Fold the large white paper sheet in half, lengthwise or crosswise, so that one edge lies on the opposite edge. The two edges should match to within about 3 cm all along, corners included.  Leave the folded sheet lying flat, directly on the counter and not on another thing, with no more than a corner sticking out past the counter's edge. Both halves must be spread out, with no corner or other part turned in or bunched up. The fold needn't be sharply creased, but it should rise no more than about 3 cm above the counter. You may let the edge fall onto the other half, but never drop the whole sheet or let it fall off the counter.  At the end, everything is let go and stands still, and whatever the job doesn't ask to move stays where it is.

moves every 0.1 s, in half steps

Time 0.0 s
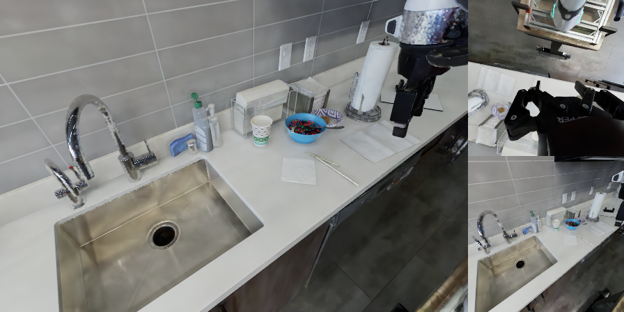C542 R588575346516598492428506431088e644490254

R517508519500502500460
R536516539500502500460
R554526561502504502460
R565532577504504503461
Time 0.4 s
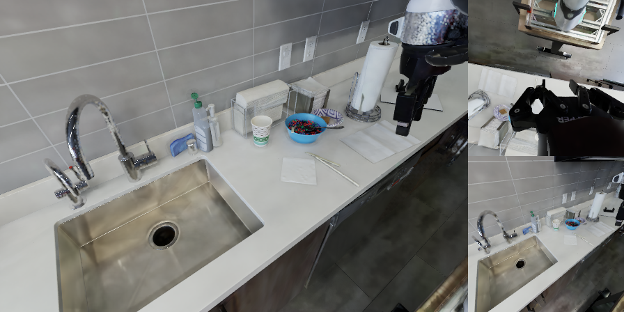C542 R591576349516598491427506432065e644489255

R568536582504504503472
R552528560502502500482
R550526560502500500492
R551526564504500501500
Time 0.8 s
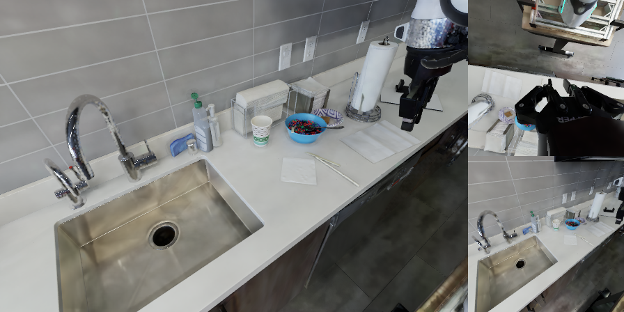C542 R600581358514598490425505435036e642488259

R559526576
R548520562504500501500
R549522566504502501500
R552522571
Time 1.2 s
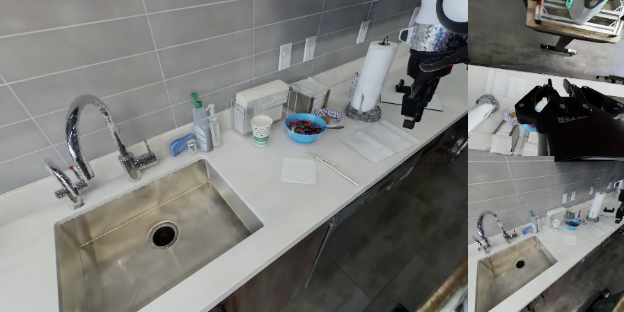C542 R607585367513599491423504436036e640487264

R561526580504502501500
R551520566
R553522569504502501500
R554522573
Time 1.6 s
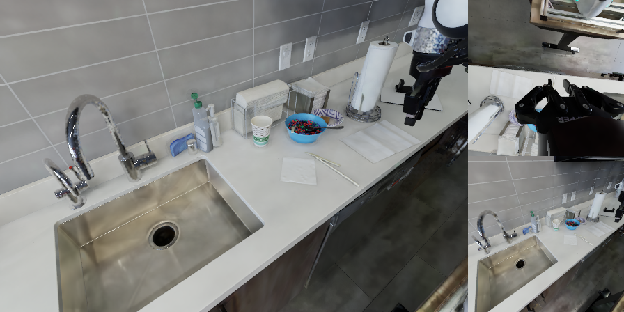C542 R615589375511599492422504438036e638486270

R563526581504502499500
R551520566
R553522569502502498500
R556524573504502499500
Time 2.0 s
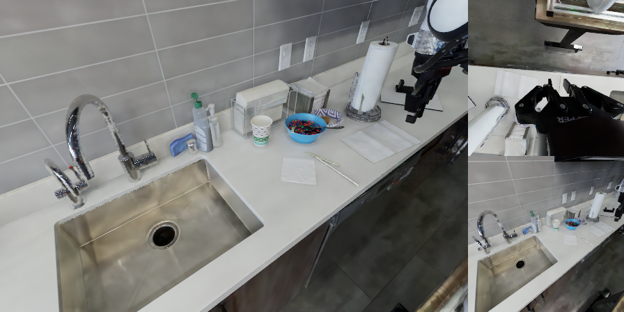C542 R622593383511599492420504440036e636486277

R563528581504502501500
R551522566
R553526567502502500500
R550528572504504503500
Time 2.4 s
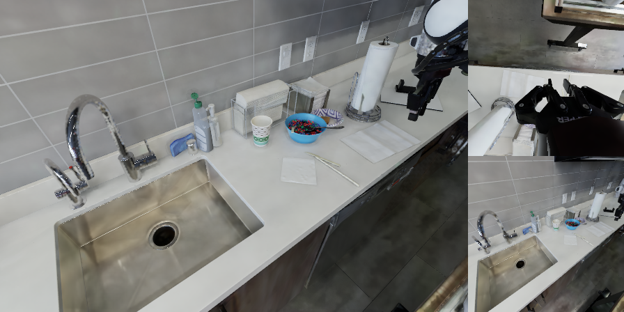C542 R630597391511599493419505441036e634486285

R557532579503504505500
R543524565503504505500
R547528567503504505500
R548530572503504505500
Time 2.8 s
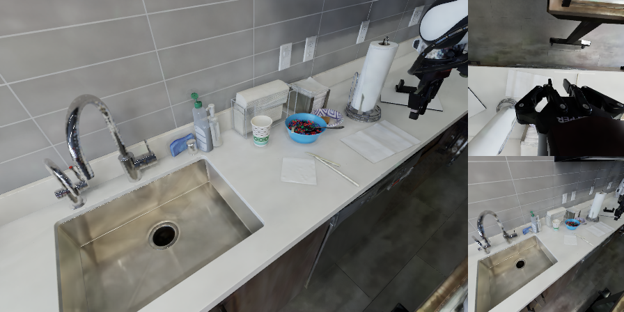C542 R637601399510599493417505444036e632487293

R555534579503504505500
R545526565
R546530569504504503500
R548532574503506505500
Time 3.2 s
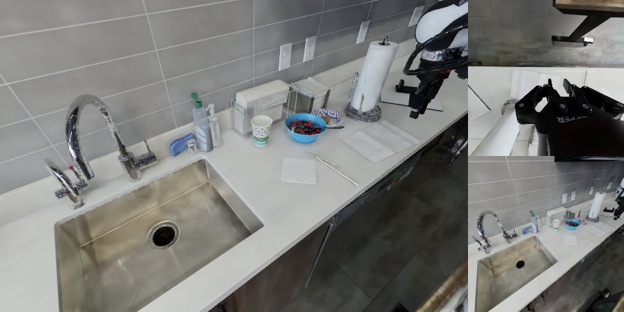C542 R644606407509599494416504446036e630490302

R555536579505506505500
R547528565504504503500
R549532568504504503500
R550534572505504505500
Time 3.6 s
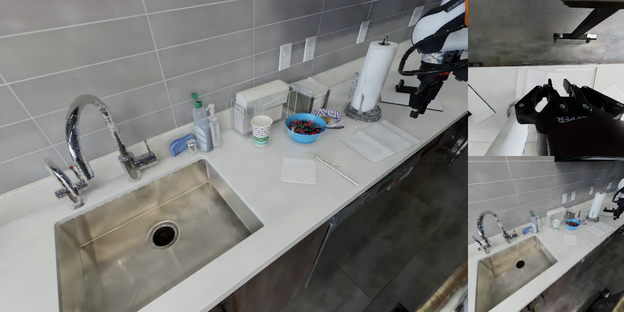C542 R650610413508599494414504449036e629493310

R556538581505506505500
R547530567506504503500
R550534570506506503500
R550538572506506503500
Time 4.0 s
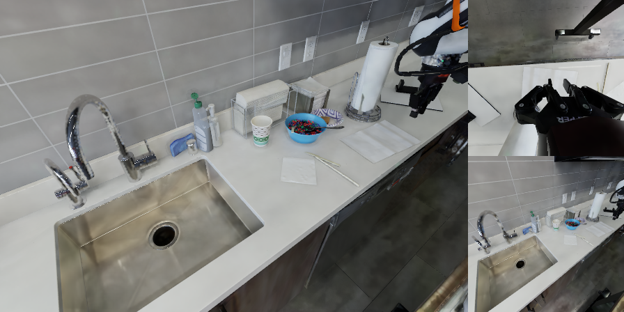C542 R658616422506600495412503452036e629498320

R555542579505506505500
R545534567505504505500
R546540569505506505500
R546544571505506505500
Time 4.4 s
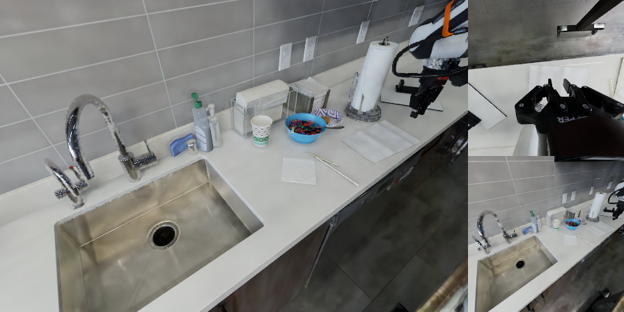C542 R665621429504600496410502456036e630505329

R547546576507506505500
R539538564505506505500
R534536559505506505500
R527532554505504505500
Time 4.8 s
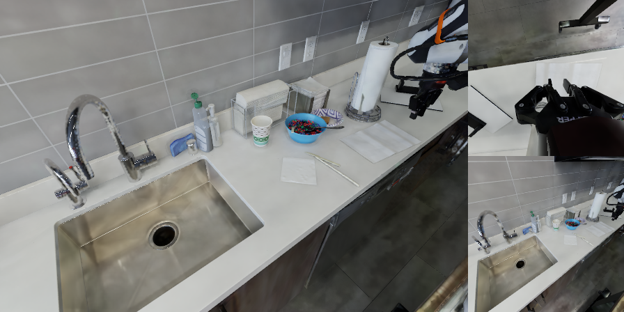C542 R671627436503600497409502460036e632511336

R524528549505504505500
R520524544505504505500
R518520538505502505500
R514516533505502505500
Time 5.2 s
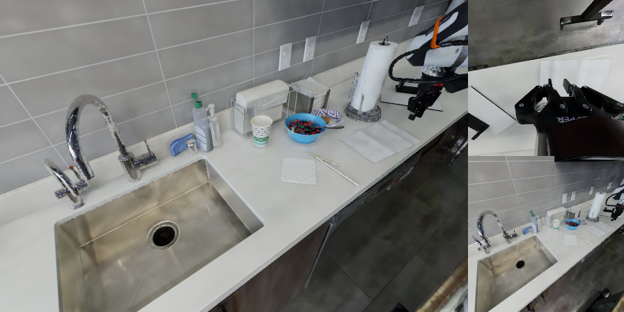C542 R674631440503600498408502462036e633516340

R511514530505502507500
R509512528505502507500
R509510528503502505500
R509510526503500505500
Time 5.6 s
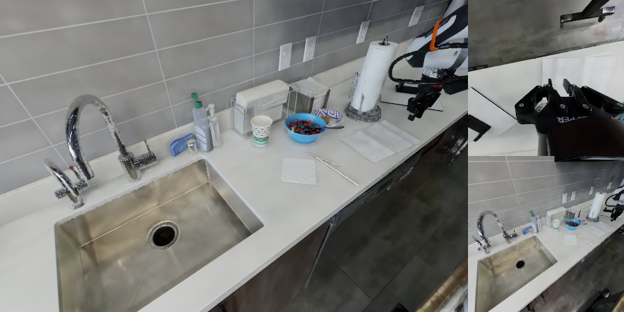C542 R676633442502600498407501463036e635518342

R506508521
R503504517503500505500
R499500514503500505500
R498498512503500505500
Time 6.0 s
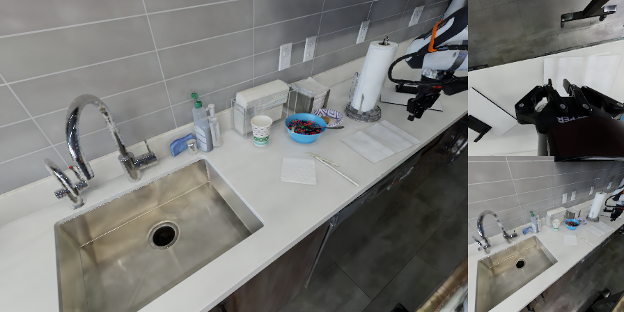C542 R677634444502600499407502464036e635520343

R498498512503500505500
R498498512
R500498510
R501500506
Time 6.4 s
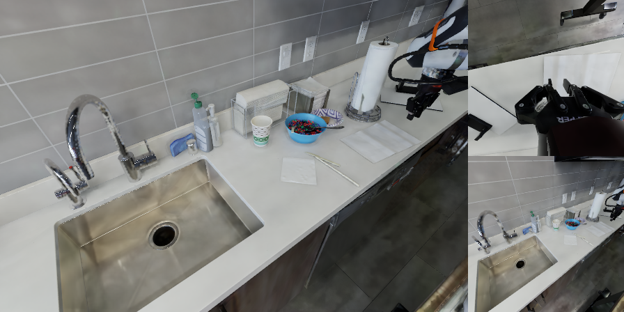C542 R676634445501600500407501464036e636520343

hold
hold
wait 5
R511522504
R522546512
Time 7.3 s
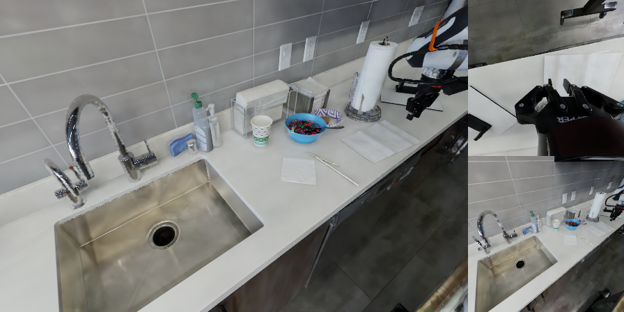C542 R677635446500600500407500464036e636522344

R531570520
R538586525
R535594529
R531594530
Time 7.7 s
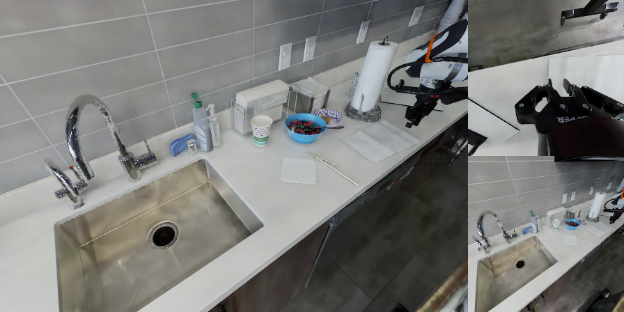C542 R681645446499600498407498464036e639528347

R521586528
R514578525
R508556522
R507538520
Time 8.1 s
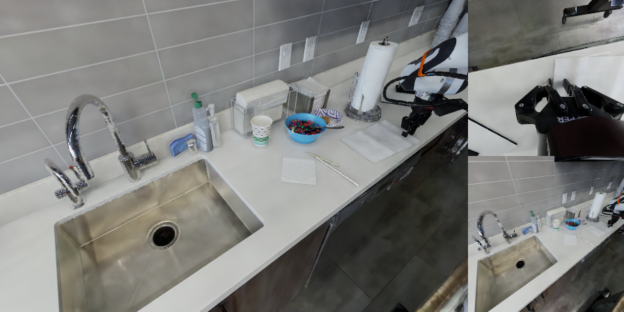C542 R683657447499600498407498464036e641537351

R505520517504500499464
R506520513504500499464
R506518511504500499467
R507520505503500496477
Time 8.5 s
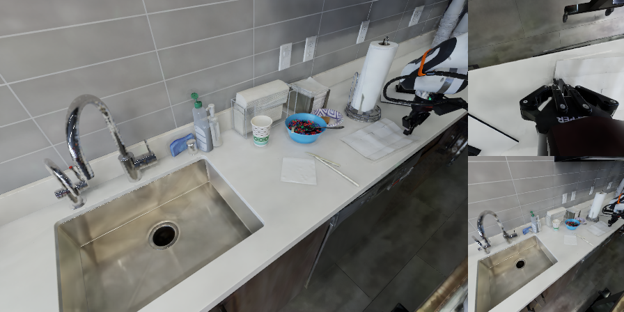C542 R683657449499600499407499464011e642538352

R501520504502500498488
R499520504502500498492
R499518504502500498492
R499518504502500498492
R500502502
R500486502
R500460500
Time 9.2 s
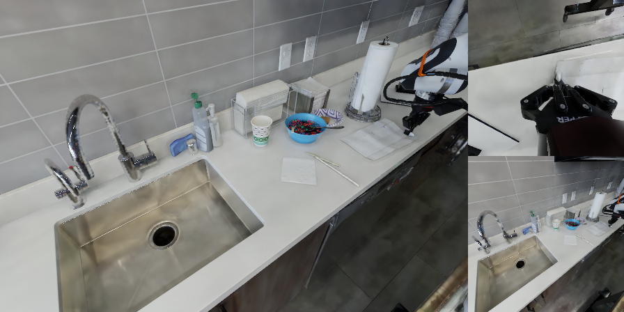C542 R683657450499600499407499464009e642538352

R500434498
R500436498
R499442494
R501458486
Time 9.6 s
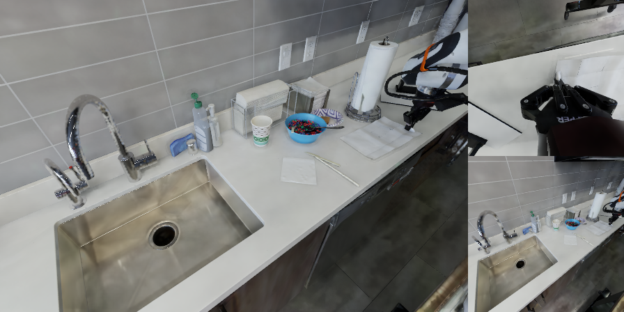C542 R684652452499600502407500464009e642536351

R500470480
R500476478
R500476478
R500478480
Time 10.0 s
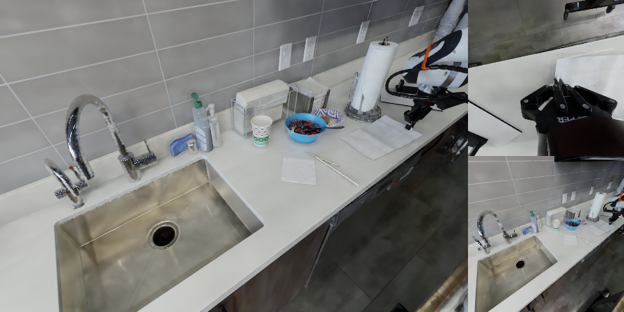C542 R683651451499600501407499464009e642535351

R501480484
R502488488
R501496494
hold
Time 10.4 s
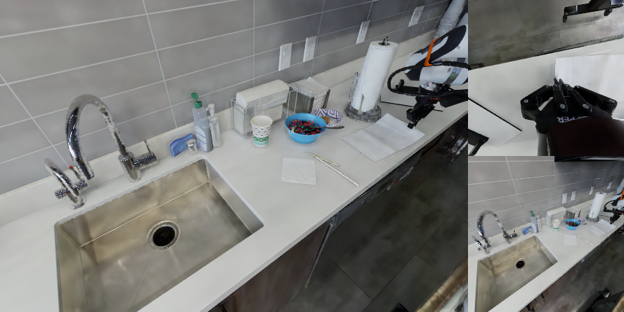C542 R683648449499600500407499464009e641532349

R502506502
R503504505
R503504505
R503502507
R503502507
R503504507
R503504507
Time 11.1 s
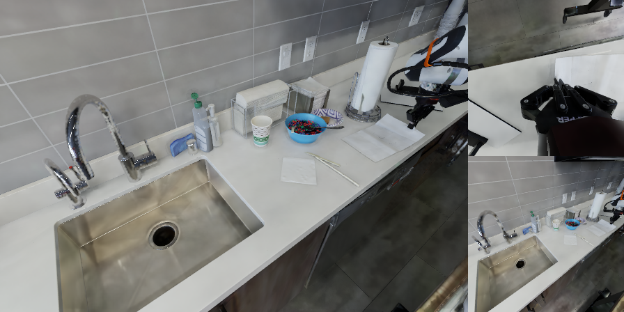C542 R683648449499600500407499464009e641532349

R503504507
R497484504506500491492
R494466501509500483492
R477438492517500473492
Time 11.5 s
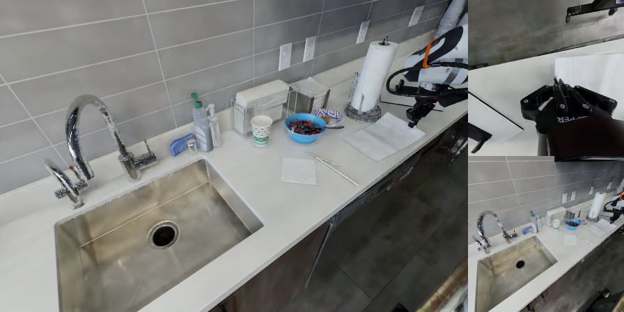C542 R684647450505600502407505464009e638530348

R459416478522500467492
R437404458525498464492
R421400441525498464492
R414416427524498468492
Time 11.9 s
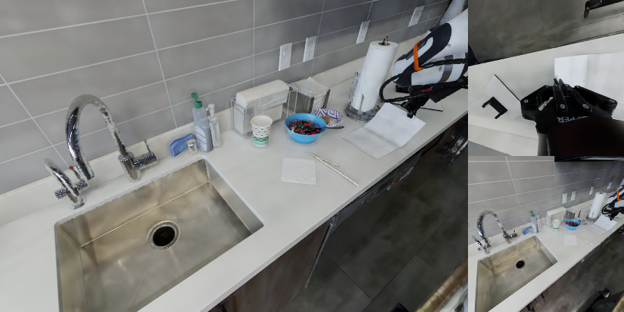C542 R679636451524596513410527465009e627521343

R411434421523498472492
R422452425520498479492
R424468425518498481492
R423474429515496482492
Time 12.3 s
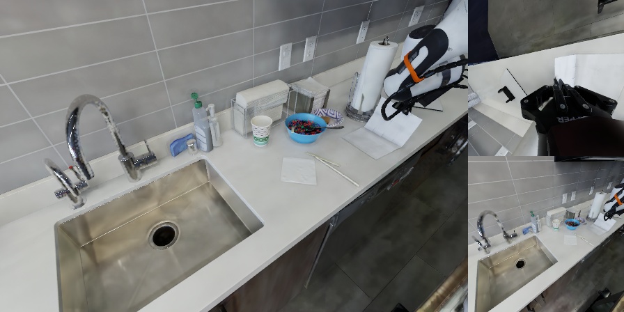C542 R665626443541588524418547468009e611510331

R428480436515496484492
R422488439515496484492
R419496441515496484492
R427502446513496486492
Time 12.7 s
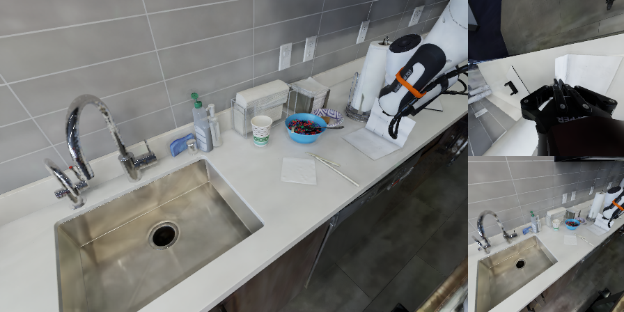C542 R654624436548583530423556469009e600508324

R430514451513494484492
R433524453513494484492
R442526459511494484492
R444538461509494483492
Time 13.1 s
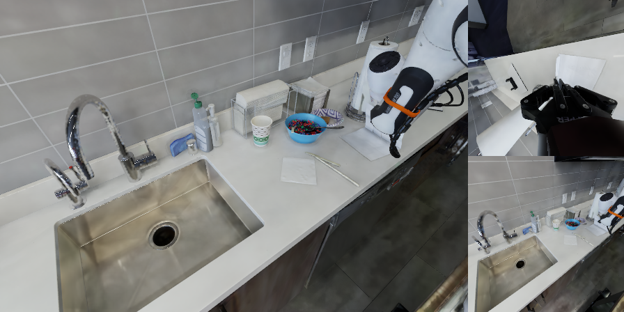C542 R642626429553578535428562471009e588510316

R445544466509492483492
R454544471509492485492
R458554474506492487492
R464558477504492491492
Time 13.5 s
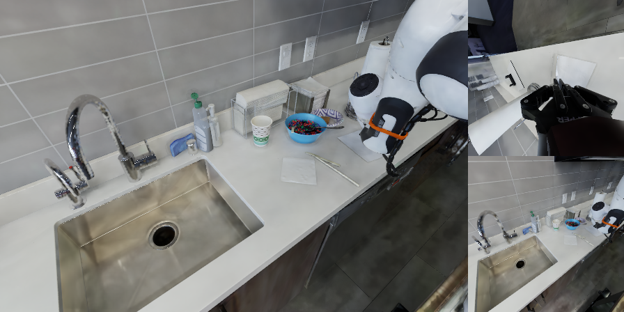C542 R631634423557572539434569470009e575518310

R467560480503494492492
R478548486503496496492
R486548489
R489544492500498500492
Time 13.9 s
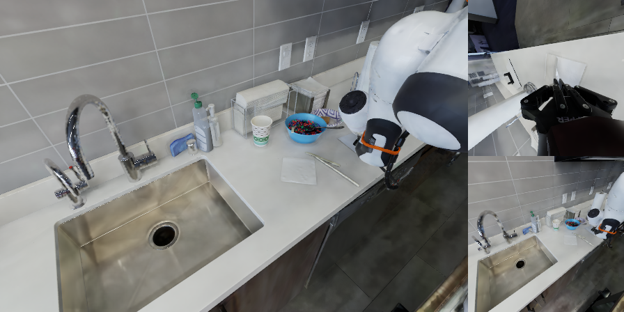C542 R627640421559570541437571469009e569524309

R489544492
R489542496500498502492
R490538498
R492534501
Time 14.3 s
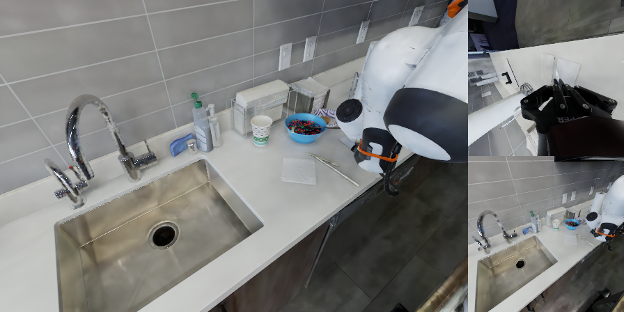C542 R626644419559569541438572468009e567527309

R491530502499498504492
R491530502
R491530502
R493528503
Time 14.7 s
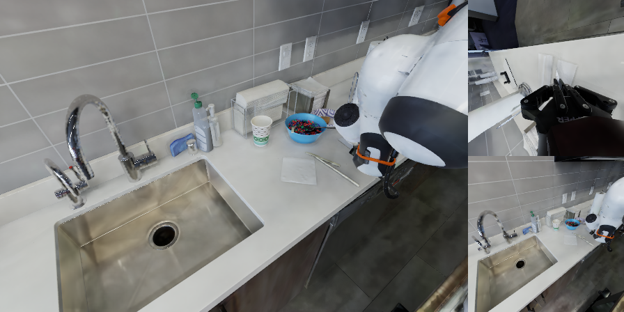C542 R625647418559569542439572467009e566529309

R497522504
R499518506
R499516506
R499516506
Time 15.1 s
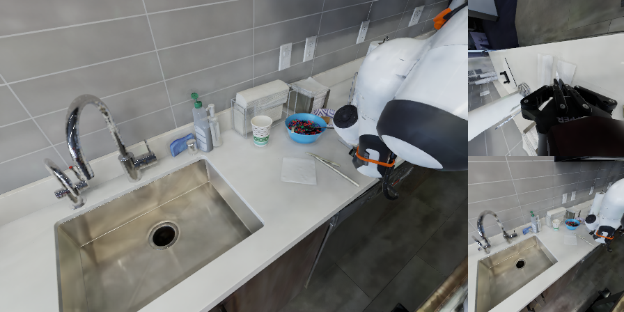C542 R624648418559569542439572467009e566530309

R499514504
R499512504
R501508504
R500504502
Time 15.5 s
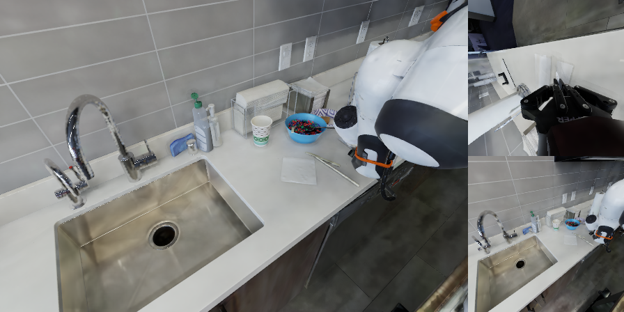C542 R624650419558570542437571468009e566531310

hold
hold
hold
hold
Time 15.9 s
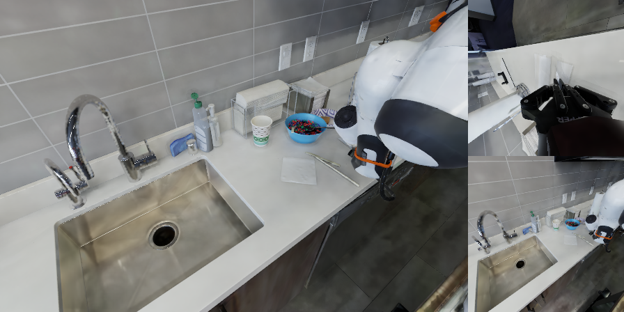C542 R624650419557570542437571467009e566531311

hold
R498498498500500500528
R498498498500500500528
R496496497500500500526
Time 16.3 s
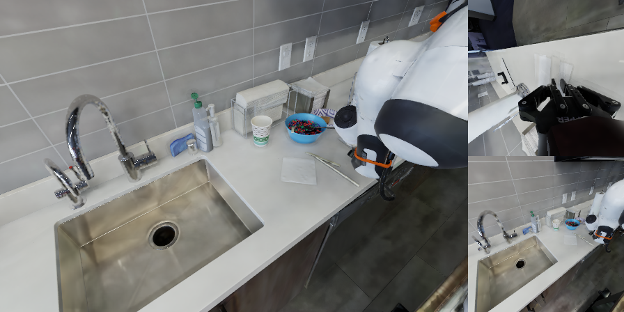C542 R624650419557570542437571467025e566531311

R497494495500500500517
R490484488500500500507
R485472481
R484444463
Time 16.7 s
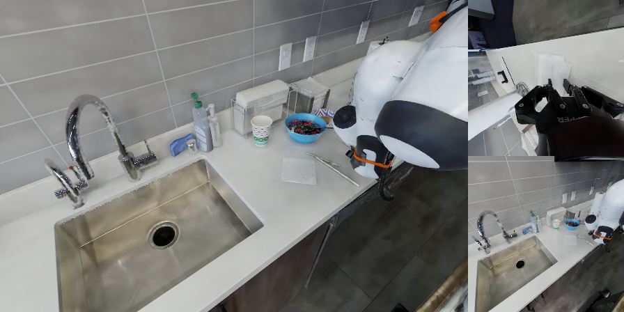C542 R623649419557570543438571467037e566530309

R488418443
R498400424
R504394411494504501500
R513396405491504502500
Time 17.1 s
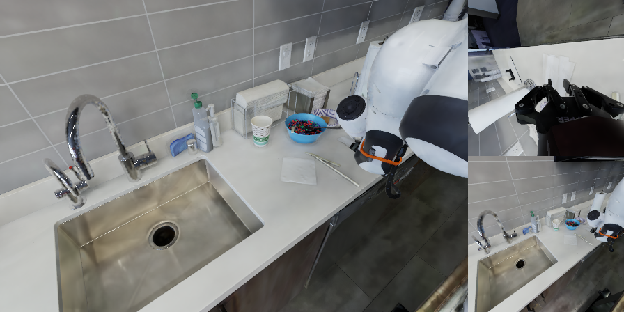C542 R622634414558568545439573468037e566522298

R518402404491504502500
R516436424491504504500
R510470443491504504500
R509494463491502502500
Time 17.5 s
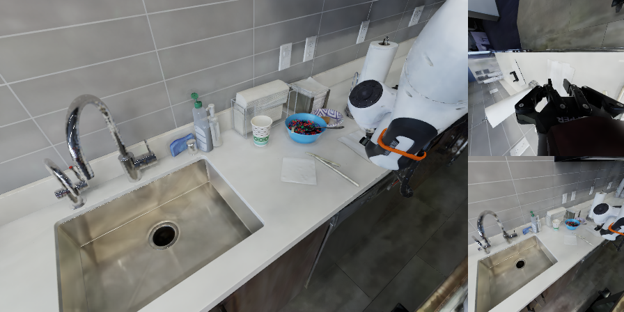C542 R623624406557569544438572468037e570513287

R508500477494502501500
R509498483
R506496487
R504496489
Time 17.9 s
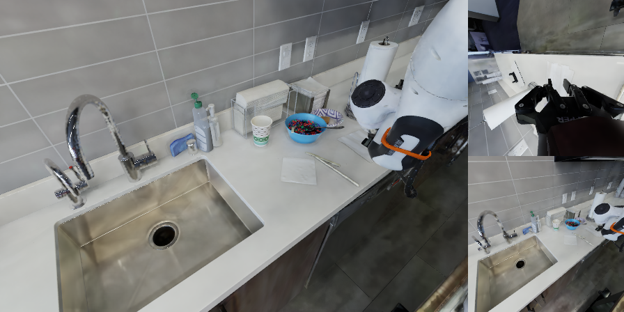C542 R624624404558570543438571467037e571512287

R500498490
R497500493
R499500496
hold
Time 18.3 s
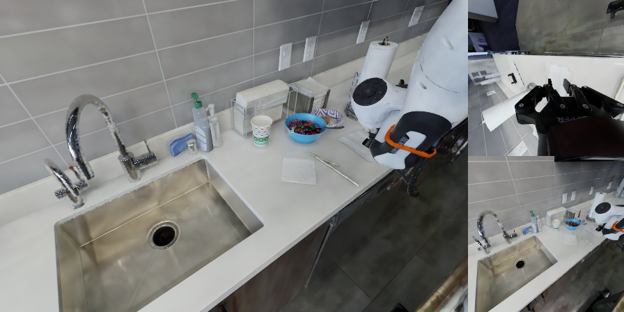C542 R624624403557571541438570466037e573510286

hold
hold
hold
hold
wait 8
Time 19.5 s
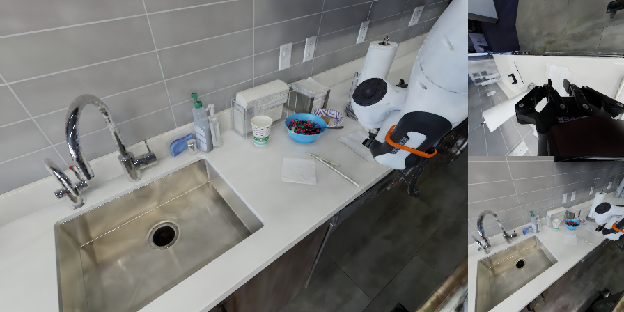C542 R624624403557571541437571467037e573510286

hold
hold
hold
hold
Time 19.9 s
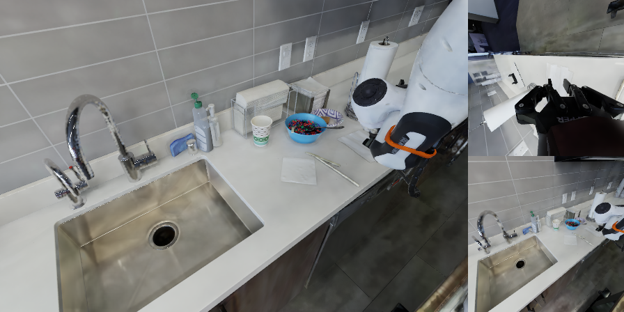C542 R624624403558570542438571467037e573510286

done
